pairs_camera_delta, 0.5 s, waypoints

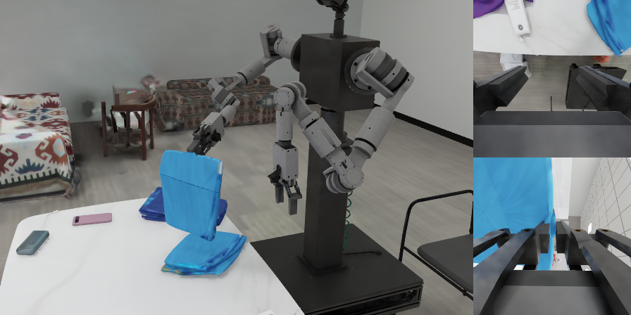R -148 -20 1591, -40 52 -75, -9 -84 -53, 9. L 152 155 1467, 5 94 34, -35 -30 89, 74. Camera 946, 0 -94 -34

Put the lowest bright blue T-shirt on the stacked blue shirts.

R: position x=+19 y=+75 z=-36 rotation rx=-2.7 ry=-8.6 rz=-2.4 grip=-9 | L: position x=+1 y=+1 z=+2 rotation rx=+0.0 ry=+0.1 rz=-0.1
